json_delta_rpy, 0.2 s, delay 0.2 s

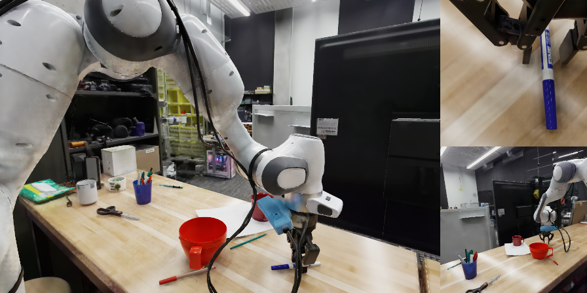R 529 -292 12, 0 0 -100, -75 -66 0, 38. Camera -33 -417 435, 82 54 -19, 55 -83 -1

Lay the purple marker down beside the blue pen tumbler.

{"arm": {"position": {"x": 0.1, "y": 0.3, "z": 0.3}, "rotation": {"roll": 0.2, "pitch": 0.1, "yaw": 0.0}, "grip": 0.00}}
